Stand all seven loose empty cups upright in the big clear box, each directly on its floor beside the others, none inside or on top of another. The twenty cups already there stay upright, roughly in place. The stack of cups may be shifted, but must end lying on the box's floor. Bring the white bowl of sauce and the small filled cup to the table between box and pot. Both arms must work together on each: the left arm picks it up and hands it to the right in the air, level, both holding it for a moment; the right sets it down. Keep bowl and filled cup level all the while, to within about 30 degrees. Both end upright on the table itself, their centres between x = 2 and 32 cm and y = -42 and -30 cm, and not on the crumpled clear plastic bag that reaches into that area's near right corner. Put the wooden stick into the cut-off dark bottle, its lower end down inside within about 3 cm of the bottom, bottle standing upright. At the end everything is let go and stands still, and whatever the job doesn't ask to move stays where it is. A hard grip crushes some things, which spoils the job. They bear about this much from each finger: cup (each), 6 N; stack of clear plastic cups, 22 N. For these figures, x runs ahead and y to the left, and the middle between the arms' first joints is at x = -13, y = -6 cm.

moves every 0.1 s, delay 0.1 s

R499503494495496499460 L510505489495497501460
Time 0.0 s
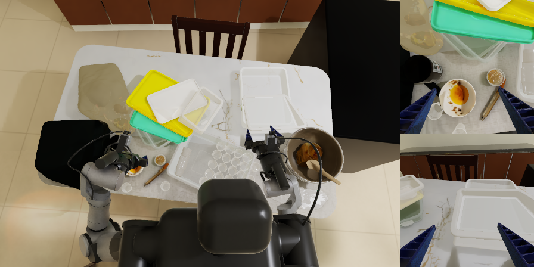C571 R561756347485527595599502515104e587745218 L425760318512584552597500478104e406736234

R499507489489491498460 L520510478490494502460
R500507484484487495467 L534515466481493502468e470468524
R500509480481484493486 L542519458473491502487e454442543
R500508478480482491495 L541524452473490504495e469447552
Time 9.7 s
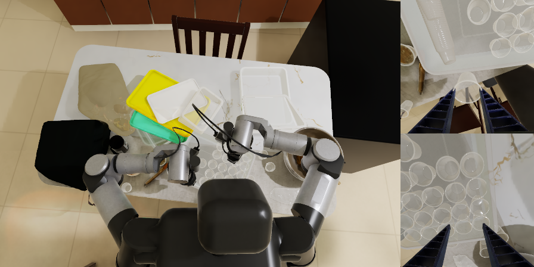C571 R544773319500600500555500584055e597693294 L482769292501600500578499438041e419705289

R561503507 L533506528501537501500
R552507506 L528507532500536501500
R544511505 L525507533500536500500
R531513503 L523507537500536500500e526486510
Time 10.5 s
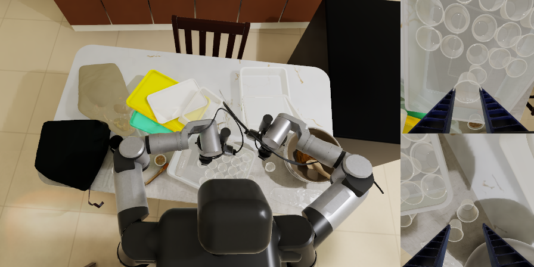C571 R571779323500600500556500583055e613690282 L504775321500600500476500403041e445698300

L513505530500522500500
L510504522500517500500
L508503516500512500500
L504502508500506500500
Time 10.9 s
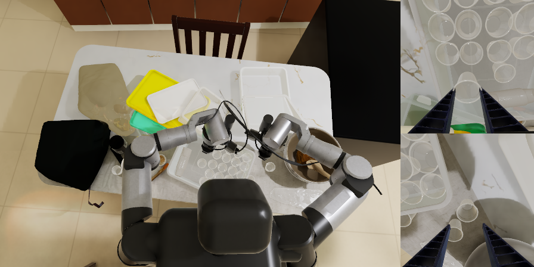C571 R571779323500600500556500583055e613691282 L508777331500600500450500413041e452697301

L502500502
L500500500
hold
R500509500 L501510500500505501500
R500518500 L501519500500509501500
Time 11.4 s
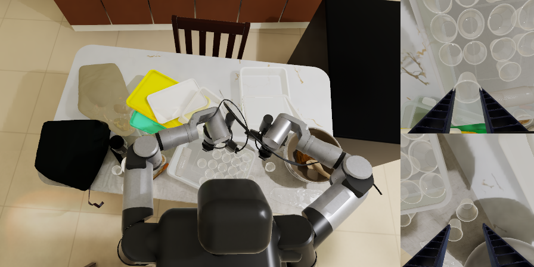C571 R572780323501600501555499583055e612692282 L508778332500600501447501415041e454698301

R501524498 L500524498499506500500
R501525499 L499524499
R501521499500501500495 L499521499
R500517499500501501495 L500517499
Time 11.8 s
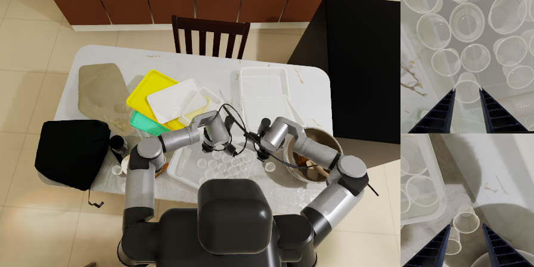C571 R572789323501600501556499583054e612696282 L508787332500600500443500418041e455702300

R500509499500500501495 L500510499500500500514
R501504499499500500495 L500504499500500500508
R500501500500500500495
R500501500500500500495 Le501495501
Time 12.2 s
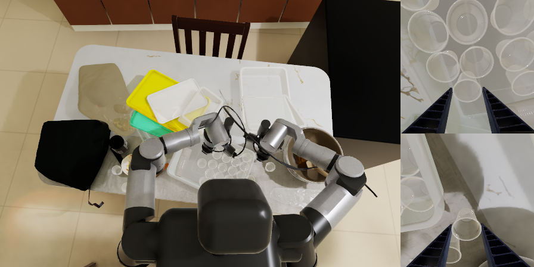C571 R572791323500600500556500583047e611697282 L508790332500600500443500418050e456703300

R500500500500500500495 Le501495501
R500500500500500500495 L498499501
R500500500500500500495
R500500500500500500495
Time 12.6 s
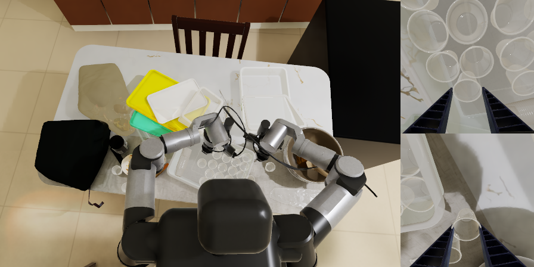C571 R572791323500600500556500583042e611698282 L508790332500600500443500418050e456702300

hold
hold
R500500500500500500509
hold
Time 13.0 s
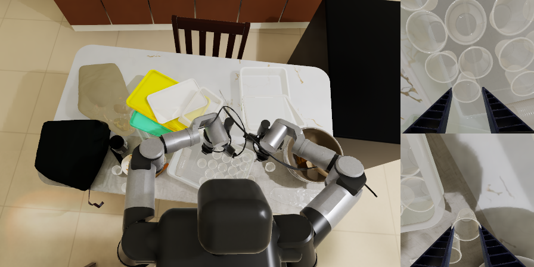C571 R572791323500600500556500583041e611697282 L508790331500600500443500418050e455702300

R500487500 L501485500
R500473500 L500471500
R499454503 L491459492501498500500
R497443502 L481455481500495500500
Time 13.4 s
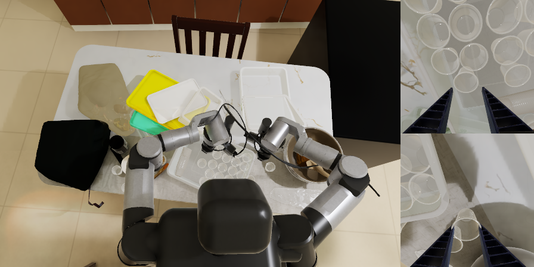C571 R572781322500600499556501583041e611693283 L506780330500600500445500416050e450698300

R477453503 L469472468500493500500
R457469503 L459491460501491500500
R441487500 L449501460499491500506
R439498502 L446501465499491500506
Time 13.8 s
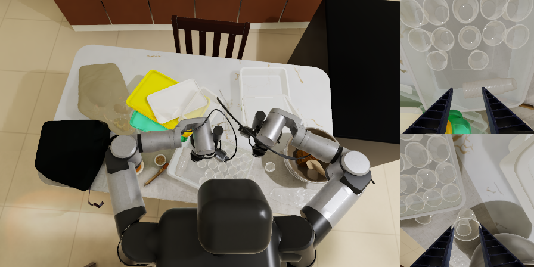C571 R556768322500600500556500583041e605689289 L490773316500600500457500410052e431693297

R439503500500498500500 L444501472500490500500e443503475
R441503501 L443501475500490500500e444502469
R440503501 L441501476500489500500
R440503501 L442501477500489499500
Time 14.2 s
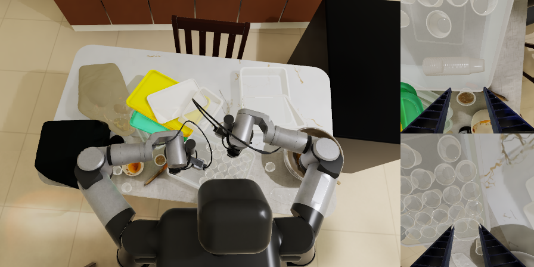C571 R530769322500600500555500583041e585693299 L465773305500600500473500404055e408690285

R440503501500499499500 L442501477499489499500
R441503502 L441501477499489500500
R444504502500499500500 L442501478500489500500
R448505502 L441501477500489500500e474470445
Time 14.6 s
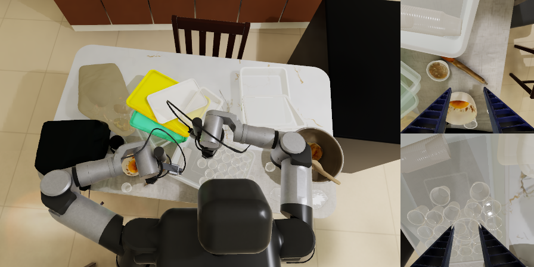C571 R505771321500600500554500584041e563695303 L441773296501600501489501401055e392680265

R457508502 L443502478499489501500e483469449
R464511501e461497495 L446504478499489501500
R476513502e472498495 L455509482500490500500
R485513502 L461513484499491500500
